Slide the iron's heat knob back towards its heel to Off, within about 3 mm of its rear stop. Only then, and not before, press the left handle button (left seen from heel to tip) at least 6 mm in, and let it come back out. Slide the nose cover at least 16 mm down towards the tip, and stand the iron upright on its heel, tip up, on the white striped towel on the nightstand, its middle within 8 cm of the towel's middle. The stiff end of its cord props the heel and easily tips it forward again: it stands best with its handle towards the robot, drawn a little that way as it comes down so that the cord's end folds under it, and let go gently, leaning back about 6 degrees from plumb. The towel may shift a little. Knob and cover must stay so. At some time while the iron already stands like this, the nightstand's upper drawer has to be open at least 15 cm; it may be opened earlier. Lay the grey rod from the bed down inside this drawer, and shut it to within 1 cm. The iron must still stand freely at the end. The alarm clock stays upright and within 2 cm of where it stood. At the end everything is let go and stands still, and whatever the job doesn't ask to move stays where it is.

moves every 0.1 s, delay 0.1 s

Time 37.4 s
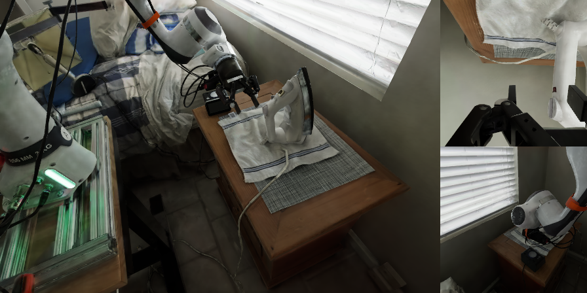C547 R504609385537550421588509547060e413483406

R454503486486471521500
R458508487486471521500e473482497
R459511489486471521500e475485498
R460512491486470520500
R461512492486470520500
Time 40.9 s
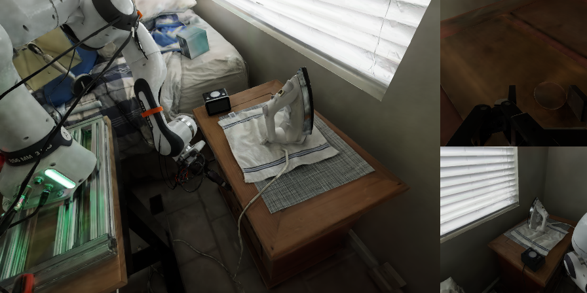C547 R483686363570556456476577559060e415539413

R503511501
R503510501
R503510501
R502509500
R502507499
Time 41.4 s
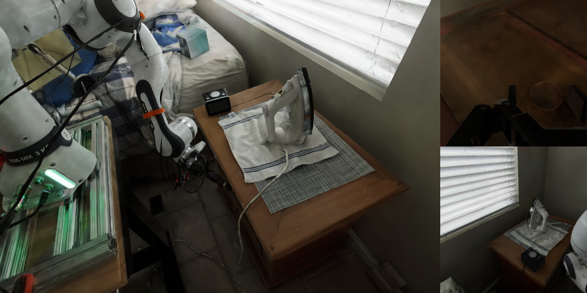C547 R484687364571556457475577559060e416539412

R501504499
hold
hold
hold
hold
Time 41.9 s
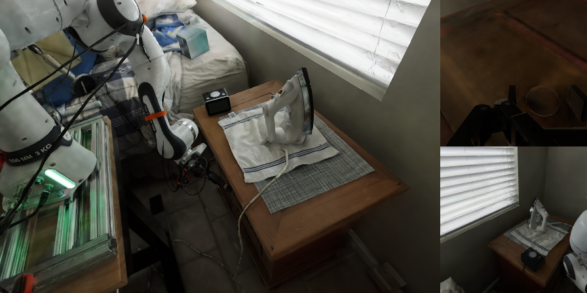C547 R484689363571556457476576560060e418541411

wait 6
R499498500500500500460
R499498500500500500460
R499498499500500500460
R499498499500500500460e510495497
R500498499500500500462e513494496
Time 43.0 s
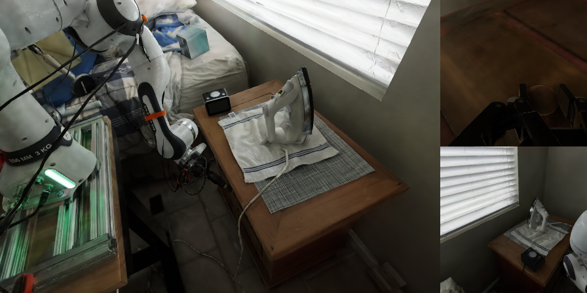C547 R484689364571556458475576560038e418541411

R499498499500501500463
R494499497499501500463
R489499495
R479500491499504503490e514489496
R469500487500507506490e518485495
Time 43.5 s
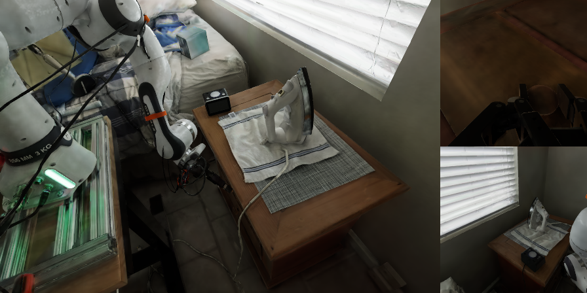C547 R483689363572556458476577560038e421539410

R459500483500510510490
R453501480500513513490
R449501478500514514490
R446501477500514514490
R444501476500514514490e521483491
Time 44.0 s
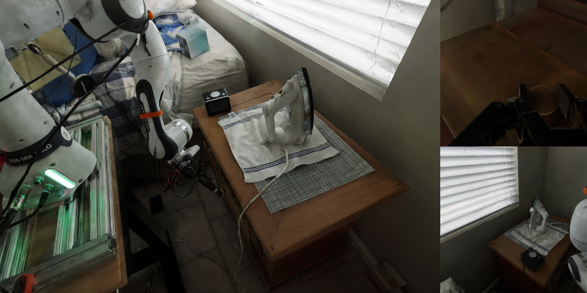C547 R471689359563562452475574562038e425535409

R443501475499514514490e520486491
R442501475498513513490
R443501475498513513490
R444501475498512512490
R444501475497511511490
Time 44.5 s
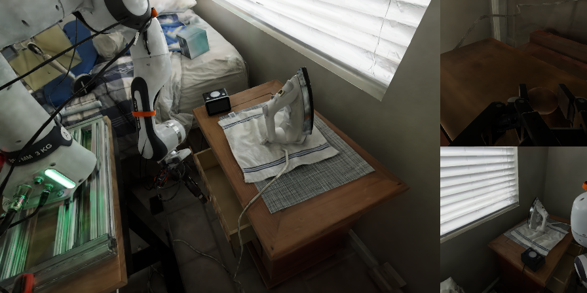C547 R454689352550567445474572565037e429532407

R450501478498509510490
R456502480498508508490e507500495
R462502483498506506490e506501496
R467502484499506505490
R475502488499505504490
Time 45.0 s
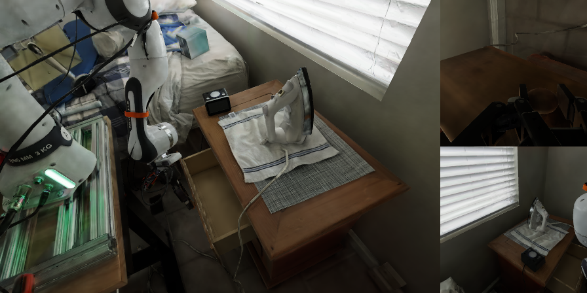C547 R444689348544569442473571565037e429531407

R481502490499504503490
R486502492499503503490
R488502493499503502490
R489502493499503502490
R489502493499503502490
R489502494499503502490
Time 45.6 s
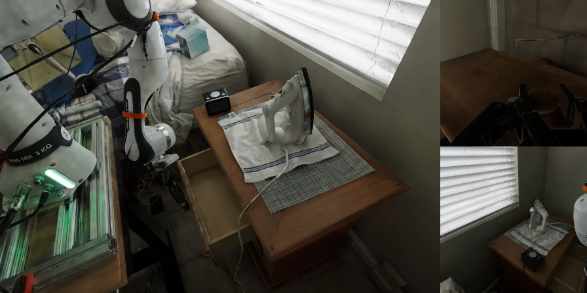C547 R441689347542569442473571565037e430531406

R491502494499503502490
R494502495
R498502497
R500502498
R502502498
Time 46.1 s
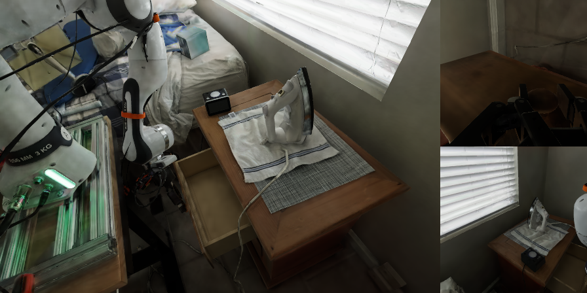C547 R439689346540570440474571565037e430531406

R502502499
R503502499
R503502499
R503502499
R503502499
R503502499
R503502499
R503502499501499500537
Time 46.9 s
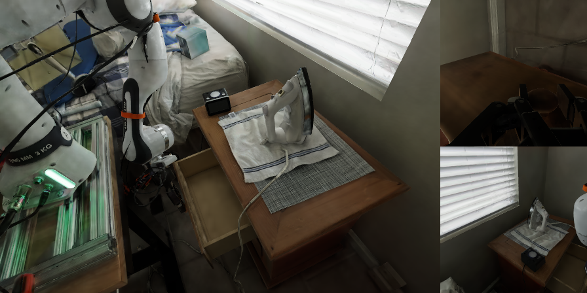C547 R438689346539570440474571565037e431531406

R503502499501499500537
R503502499501499500537
R505501501501499499530
R503495510502498499521
R499490517503498500511
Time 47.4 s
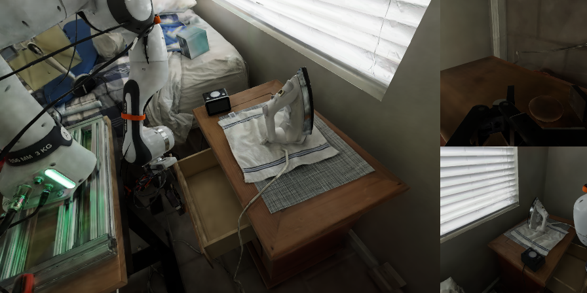C547 R438689344538570439474571565072e431531405

R495484522503499501500
R492478525504499502500
R487469529505500504500
R484461532506502506500
R483450537507504510500e512433492
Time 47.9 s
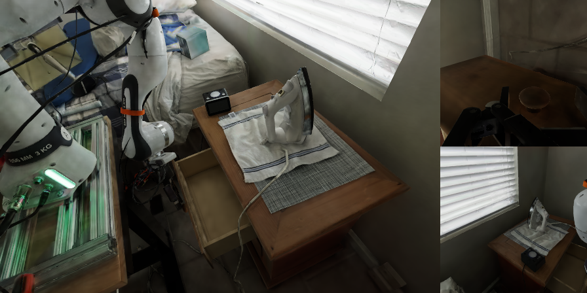C547 R434685352533575443473565570074e433522404

R483441540508505513500
R485429543507508517500
R488420543507510520500
R488418550508510520500
R487420555510510519500
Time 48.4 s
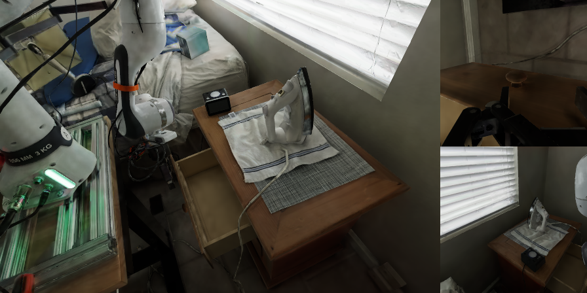C547 R430668367511585448470553579074e438502398

R482428561513509517500
R479436566514509516500
R476443568515508515500
R476447569516508514500
R475451568516508514500
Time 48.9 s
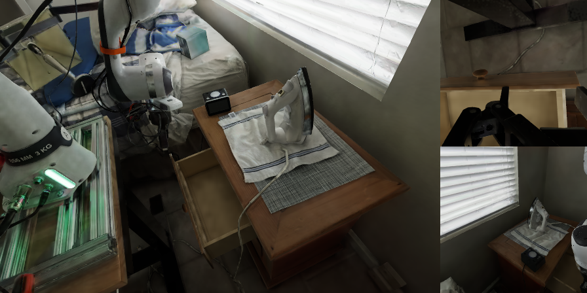C547 R425648395485593466475529592074e444481380

R474453567516508514500
R470458564514507516500
R465462562514505518500
R457469559512502520500e517511479
R449476556510500523500e522525486
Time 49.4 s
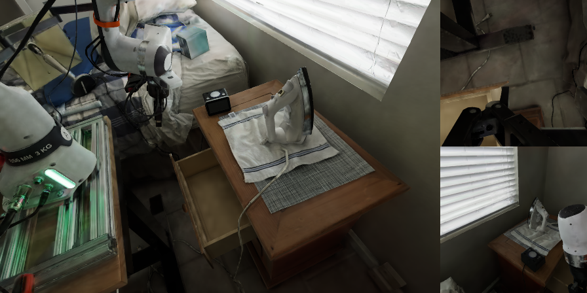C547 R417633422465593490484504599074e449478367

R439486554508497527500
R431492554508495529500
R424498552507493532500
R419502551507491534500
R417502548506490533500
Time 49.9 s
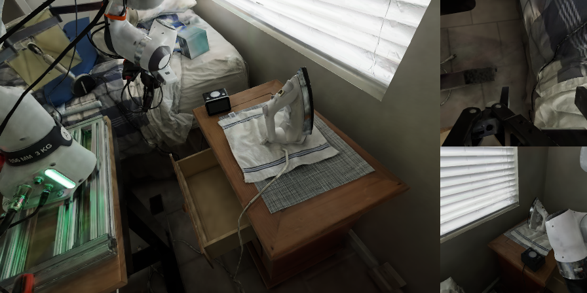C547 R394629442436576499481486597074e457495366

R417500547506490531500
R419498544504491527500
R421496541503491522500e489560540
R424493537501491517500e480542547
R427491534500490512500
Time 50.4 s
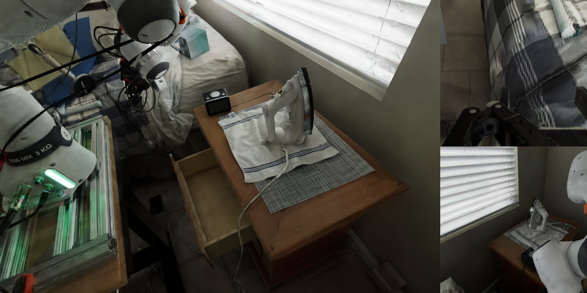C547 R369629458417556499482474595074e458517374

R431488530499489508500
R434486527499490505500
R443487522498491504500
R450488517498492504500
R462491511497493503500e476498531
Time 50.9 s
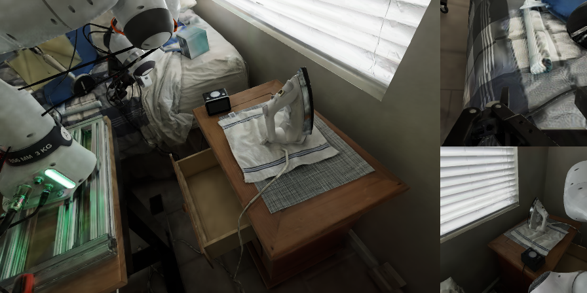C547 R349626469414551495477470593074e451523386

R470492506496494502500e480495525
R479494500497495502500
R486494496497494501500
R489494494498494501500
R490494493498494501500
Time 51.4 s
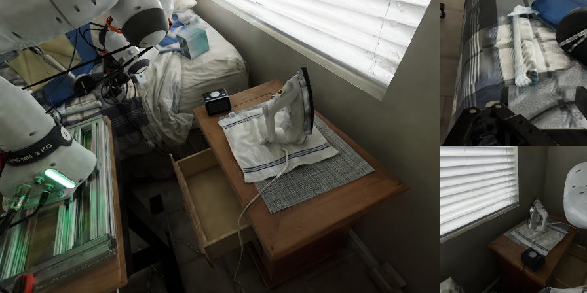C547 R346626471414550494477471593074e448524391

R489494492498494501500
R489494492498494501500
R490495494499495500500
R493496497499497499500
R497498499
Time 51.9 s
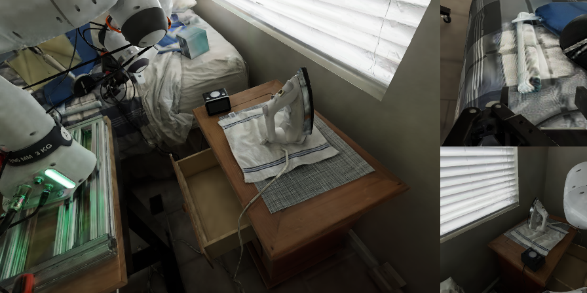C547 R343625470413549490474472592074e447524392

hold
R504499499
R504500499
R503501498
R501502498
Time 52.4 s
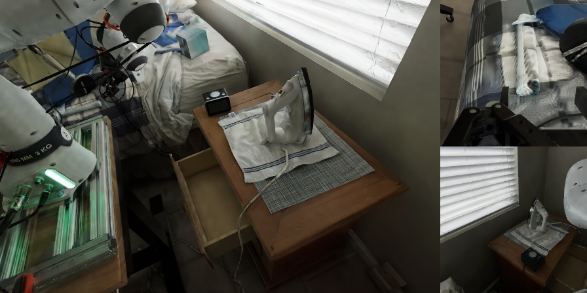C547 R343624470414550489473472592074e446522393

R500502497
R500502497
R500501498
hold
hold
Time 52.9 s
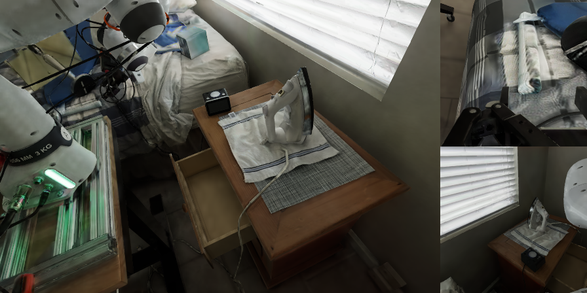C547 R343625470414550489473473592074e446522393

hold
hold
hold
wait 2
R497500500501500500484
R493501499501500500484
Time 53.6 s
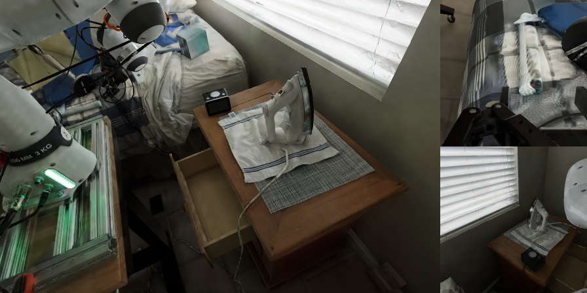C547 R343625469414550489473473592072e446522393

R483504496501501500486
R475507495
R465511494e486504515
R459515494e481506519
R458519496
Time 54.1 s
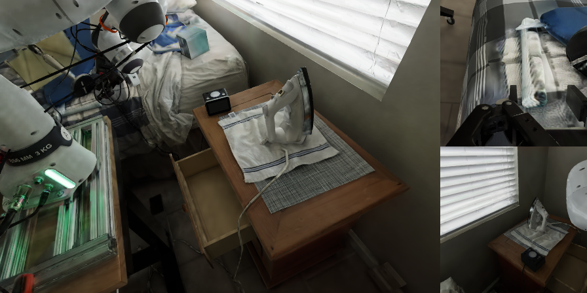C547 R336626466414549489473474593058e444523395

R461522497
R468524500
R473524502
R480522505e482515514
R484520508502502502500e483512513
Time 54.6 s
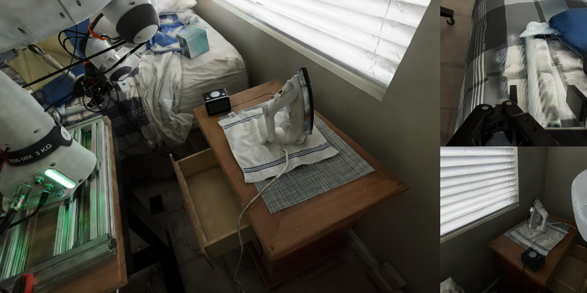C547 R324631463414550488473475593058e439525400

R489516509503501501500
R493512509503500501500
R495509508503500501500
R497508508
R497508507
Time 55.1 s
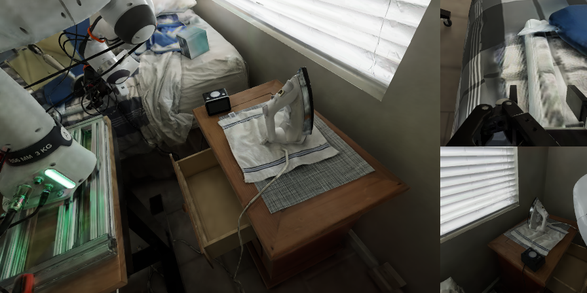C547 R323634464414550489474475593058e436526403

R496507506
R495507505
R495505504
R497503502
R499501502
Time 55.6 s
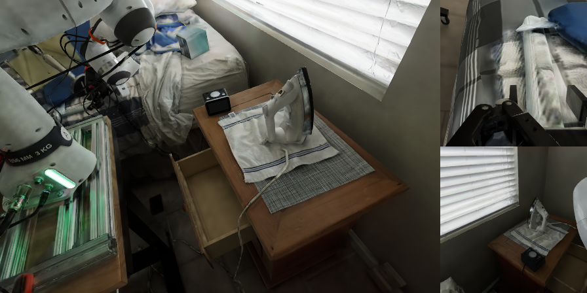C547 R321636465413549490474473592058e435528403

R500499502
R501499502
R501498502
R501498502
R501498502
R501498502
R501498502
R501498502
R501498502
R501498502500501499460
R501498502500501499460
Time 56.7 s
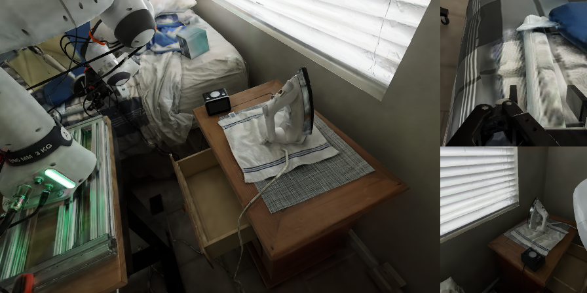C547 R321636465413549490474472592056e435528403

R501498501500500500460
R500499495499499500460
R499499493499498500464e496492504
R499500493498498500470e496490504
R504493492499498500470
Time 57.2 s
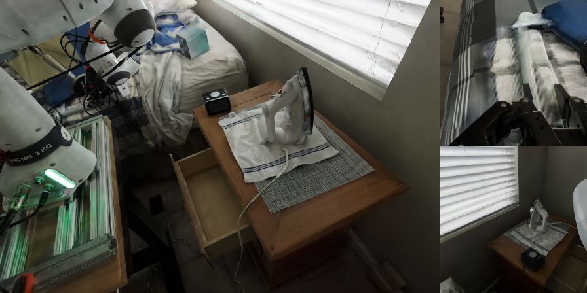C547 R321635467413549492476472593030e435527403

R509488491500497499470
R520482490
R530478489
R545478486
R556478483e529465475
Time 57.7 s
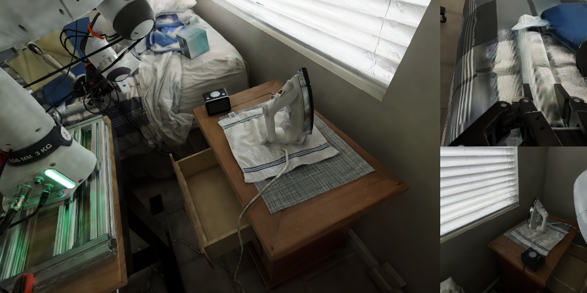C547 R327631467414550491475472593030e438522401

R567483477499500500490e533465468
R574489472499501499490
R579495465499502498490
R581498461500502497490
R581499459499500496490
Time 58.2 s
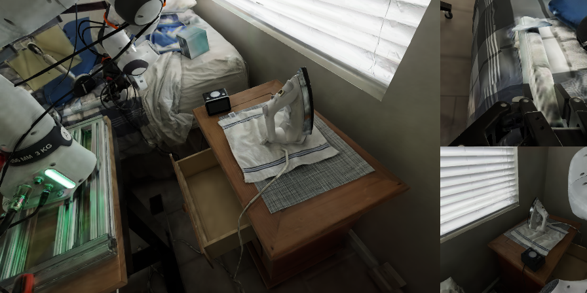C547 R354628460415552494478474594030e448512390

R581499458499498495490
R580497458498495492490
R580496458497491489490
R580494457495487487490e493451488
R581493456494484485490
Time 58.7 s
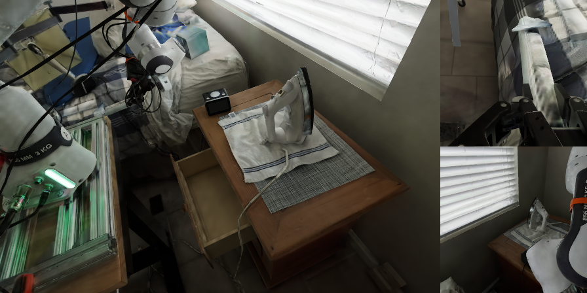C547 R385629448419558491474479594030e454500378

R580493457494481483490
R578494457494478482490
R572495456494475483490
R566497455495473484490
R560499454496470485490
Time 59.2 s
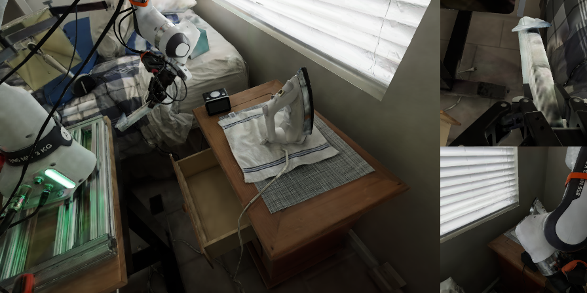C547 R413626433437572470450492587030e449486377

R555500453496469486490
R551501451497467488490
R547501449497466489490
R543500446498464490490e479476506
R539500444498463490490e478474504
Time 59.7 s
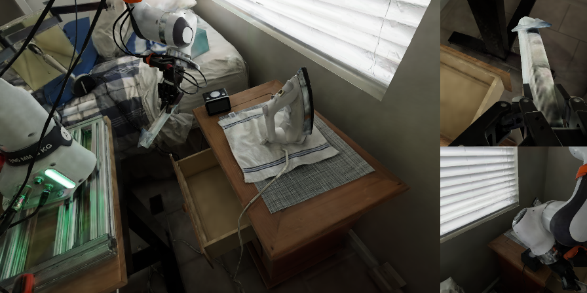C547 R432627417465579449422505562030e443479379

R536499444498462490490
R535499446500462490490
R533500446501462491490
R532500446501462492490
R530503446502463493490
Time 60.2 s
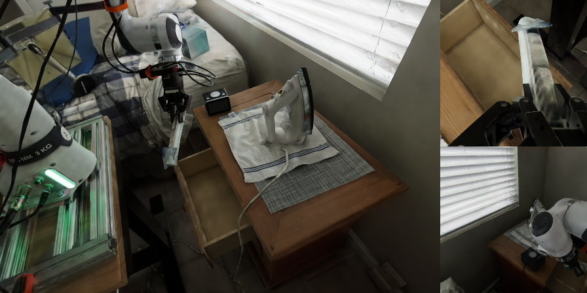C547 R446627399501580440404518522030e437471379

R527505447504464495490
R523511448507467496490
R519516448510471498490
R512523449514476500490
R507529450517479503490
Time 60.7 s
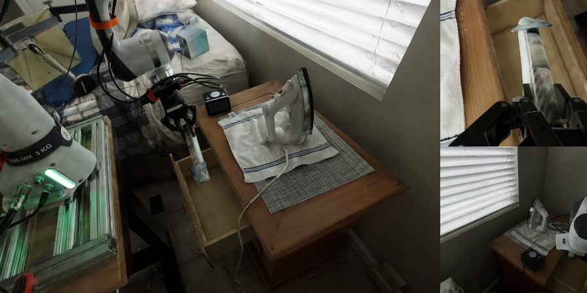C547 R458632380531582453405527484030e436467375

R501530456517484505490
R498531461515487507490
R493528471512492507490
R491525481509494507490
R489519492506497506490
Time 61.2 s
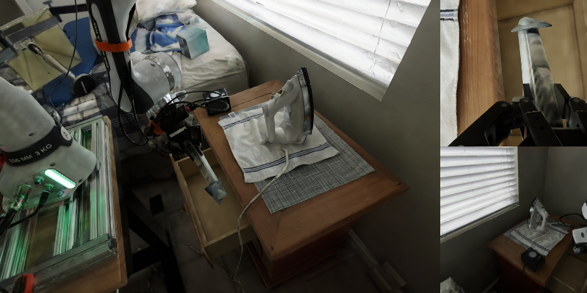C547 R462638366536589473408529472030e442469368

R489515499504498505490
R490513502503499504490
R490512502503499504490
R489511502502499504490
R489511502502499504490
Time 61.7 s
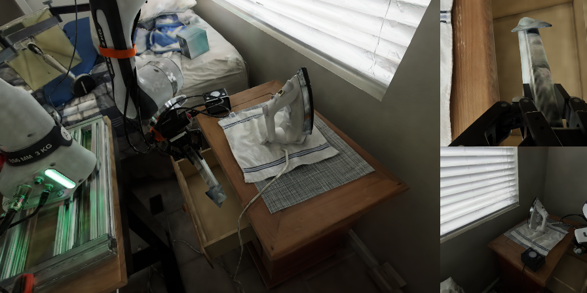C547 R462640366536590475408528472030e444470366

R491510501502499504490
R494508501
R497505500
hold
hold
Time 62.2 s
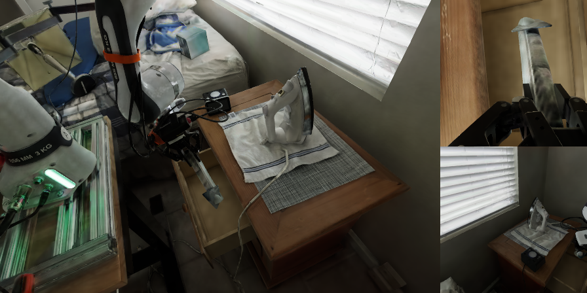C547 R459643366533591476408526472030e446472366

R501498501
R501497501
R500498501
R500498500
R501498500
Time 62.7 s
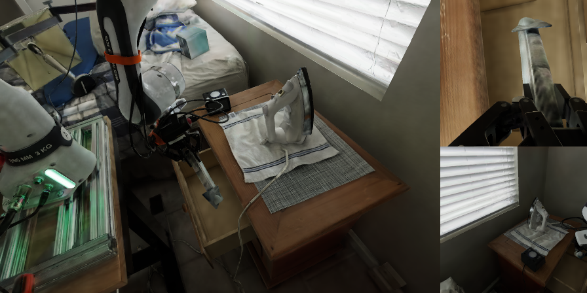C547 R459643366532592477408526472030e446473366

R501498499
R501498499
R501498499
R501501499
R502505500
R503516500
R504528501
R504542501
R505553501
R504560501
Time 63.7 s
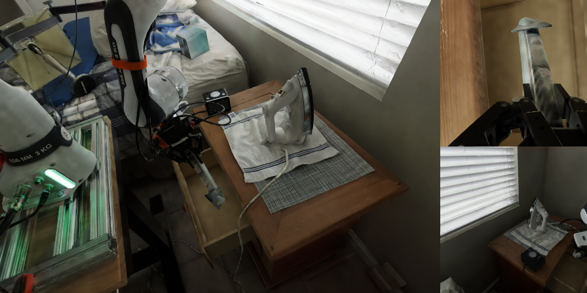C547 R461648366533592477408526471030e450479366

R504563502
R504561502
R504557503
R504551502
R504545502
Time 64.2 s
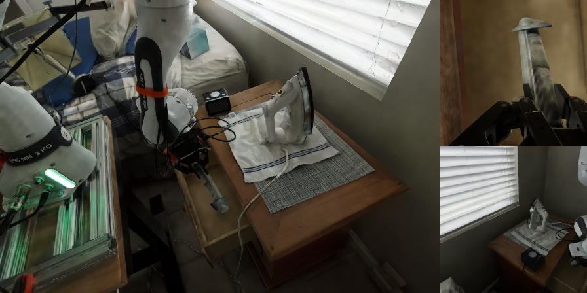C547 R462666367532592477408525471030e457495368

R503541501
R503539501
R502538501
R502538500
R502539499
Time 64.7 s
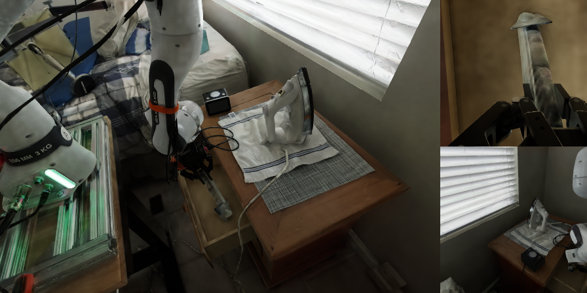C547 R464676368532592477408525471030e460506368

R501540498
R501541497
R500542497
R500542497
R500542497
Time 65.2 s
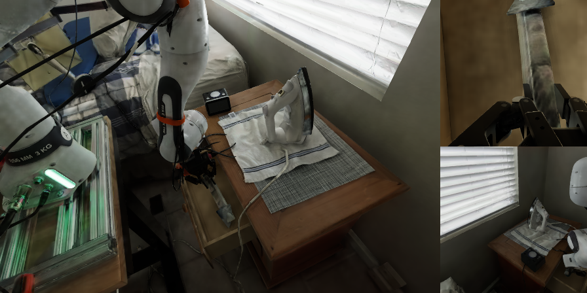C547 R466686369532592477408526472030e461516368

R499538497
R499534497
R498529497
R498525497
R497520497
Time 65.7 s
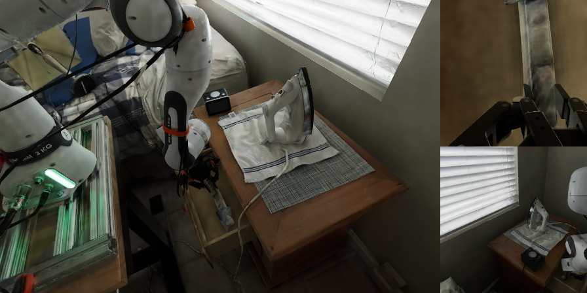C547 R466695369532592477407526473029e461524368

R498516497
R498513497
R498511497
R498510497
R498510497
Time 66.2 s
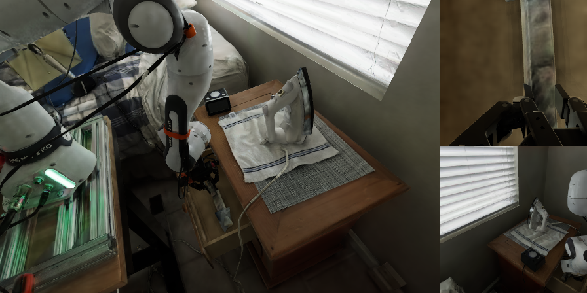C547 R466696369532592477407526473028e461526368

R498509497
R499507498
R499504499
hold
hold
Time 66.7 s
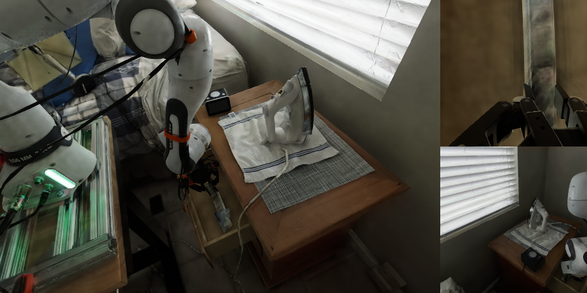C547 R466698369533592477408526471028e461528368

hold
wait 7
R499500499500500500519
R499500499500500500519
R499500499500500500519
R499499499500500499512
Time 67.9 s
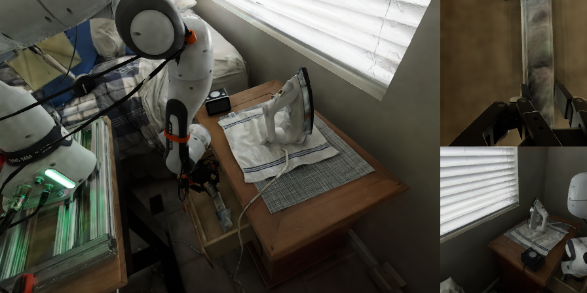C547 R466699368533592477408526471043e461528367

R500491500
R500482500
R498466500
R496451498
R495434497
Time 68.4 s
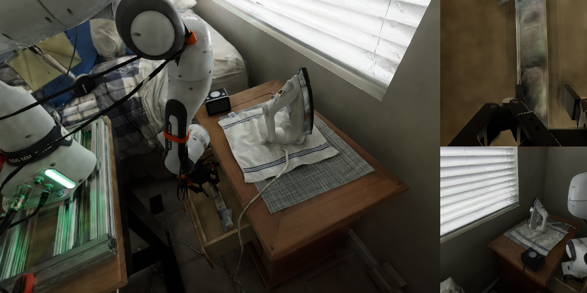C547 R465697368533592477408525471047e461525367

R494422496
R491414494
R488411492
R481413489500502499500
R475416486
